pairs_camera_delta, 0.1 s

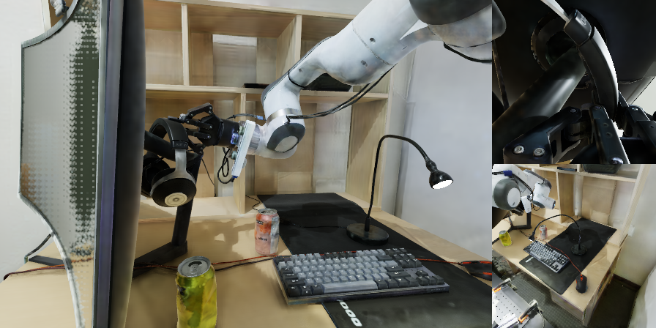R -176 -98 567, -89 -12 -44, 28 -91 -31, 16. Camera 351, 1 -99 -15

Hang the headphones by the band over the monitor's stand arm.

position x=-5 y=+18 z=+0 rotation rx=+1.8 ry=-1.9 rz=-0.7 grip=-16
